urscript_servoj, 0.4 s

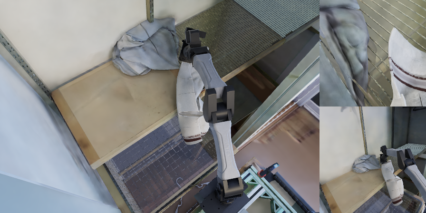R joints -26 152 140 -32 1 22, 592 -278 38, 64 -33 -69, -65 -71 -26, 9. Camera 76 256 920, 37 -28 -89, -60 -80 0
servoj([-0.4607, 2.6557, 2.4487, -0.5560, 0.0126, 0.3795])
rq_move(224)

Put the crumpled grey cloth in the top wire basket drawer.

servoj([-0.4066, 2.4074, 2.2980, -0.5279, 0.0140, 0.0967])
rq_move(255)
